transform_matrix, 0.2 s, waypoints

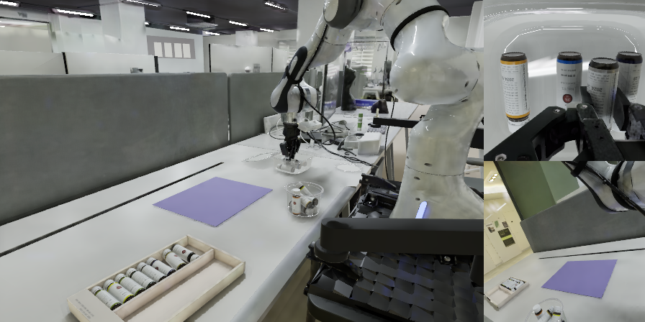R 507 -424 42, 0 0 -100, 15 99 0, 24. Camera 20 758 417, 50 -82 -28, -85 -52 0
matrix: -0.988 0.153 -0.004 0.507 0.153 0.988 0.003 -0.424 0.004 0.002 -1.000 0.042; gripper: 0.024

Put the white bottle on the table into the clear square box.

matrix: -0.988 0.156 0.000 0.508 0.156 0.988 0.004 -0.423 0.000 0.004 -1.000 0.044; gripper: 0.000
